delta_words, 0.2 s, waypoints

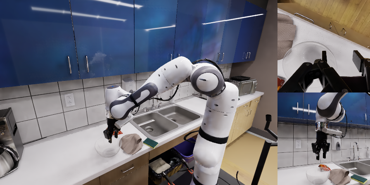R -161 531 713, -6 100 4, -52 1 -86, 50. Camera 758, 0 30 95, 100 0 0

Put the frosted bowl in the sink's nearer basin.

R left 69 down 42 away 19 tipaway 6 ccw 8 tipright 1 close 2
